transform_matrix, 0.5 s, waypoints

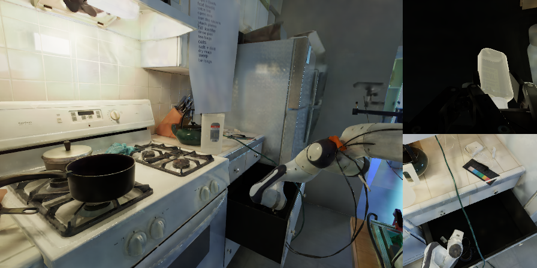R 587 -408 -418, 40 -4 -92, -3 100 -6, 40. Camera 262 658 328, 54 -81 -21, -83 -56 5
matrix: -0.916 -0.033 0.399 0.587 -0.054 0.998 -0.041 -0.408 -0.397 -0.059 -0.916 -0.418; gripper: 0.040

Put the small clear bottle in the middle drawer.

matrix: -0.918 -0.028 0.395 0.588 -0.050 0.998 -0.045 -0.408 -0.393 -0.062 -0.918 -0.419; gripper: 0.064
